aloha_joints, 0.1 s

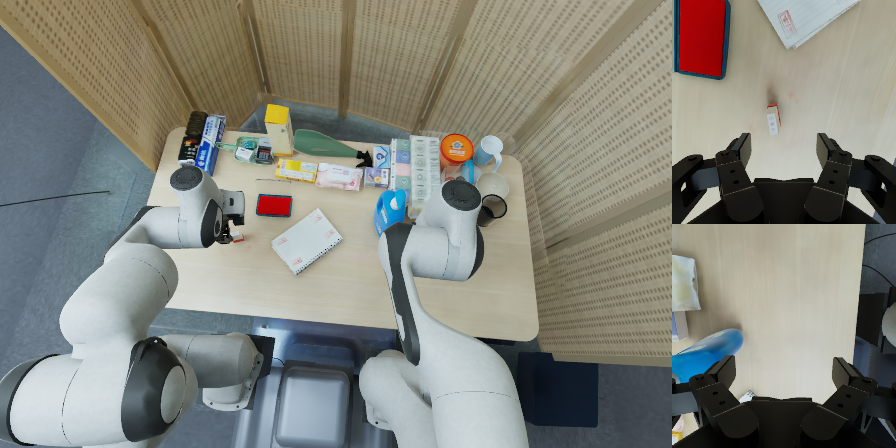R joints -1 -40 0 -154 0 113 45, 326 -252 293, -3 -1 -100, -100 1 3, 85. L joints 5 -20 2 -159 1 139 40, 368 297 169, -1 0 -100, -98 -20 1, 59. Camera 63 -47 1156, 34 2 -94, 11 -99 2
[0.091, -0.344, 0.040, -2.775, 0.015, 2.423, 0.705, 0.69, -0.014, -0.694, 0.007, -2.689, -0.007, 1.966, 0.789, 1.00]

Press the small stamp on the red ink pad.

[0.102, -0.239, 0.050, -2.769, 0.014, 2.520, 0.692, 0.61, -0.014, -0.694, 0.007, -2.689, -0.007, 1.966, 0.789, 1.00]
